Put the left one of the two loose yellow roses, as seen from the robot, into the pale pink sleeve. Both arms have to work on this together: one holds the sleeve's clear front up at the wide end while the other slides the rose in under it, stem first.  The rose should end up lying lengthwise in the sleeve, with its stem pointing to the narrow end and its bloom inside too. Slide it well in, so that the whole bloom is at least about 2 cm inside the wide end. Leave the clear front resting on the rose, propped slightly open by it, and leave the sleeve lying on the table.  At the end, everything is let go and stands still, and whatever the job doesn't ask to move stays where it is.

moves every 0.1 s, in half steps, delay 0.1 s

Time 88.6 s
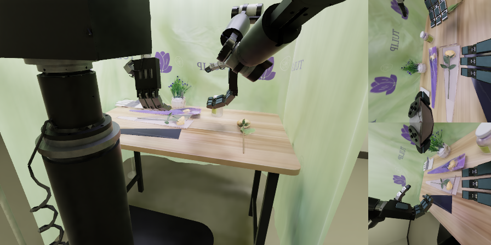C522 R529543492405507531509413548114e534507406 L462550483523526594563569465114e408506436

hold
hold
hold
hold
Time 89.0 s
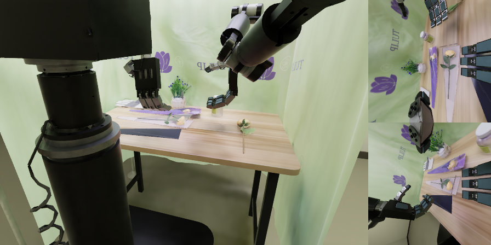C522 R529543492405507531509413548114e534507406 L462550483523526594563569465114e408506436

hold
hold
hold
hold
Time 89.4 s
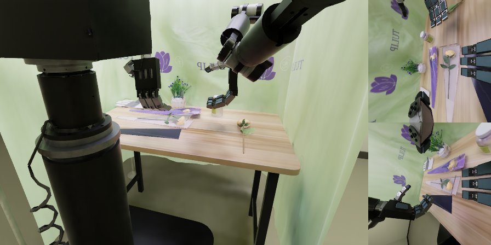C522 R529543492405507531509413548114e534507406 L462550483523526594563569465114e408506436

done
